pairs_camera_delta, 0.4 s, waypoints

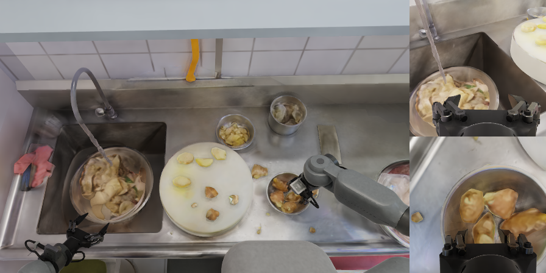R 361 241 1232, 2 46 89, -58 -72 38, 59. L -388 299 1110, 31 -39 87, 92 36 -17, 89. Camera 1255, -1 -45 -89

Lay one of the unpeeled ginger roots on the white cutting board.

R: position x=+0 y=-1 z=+0 rotation rx=+0.1 ry=+0.0 rz=+0.0 grip=-40
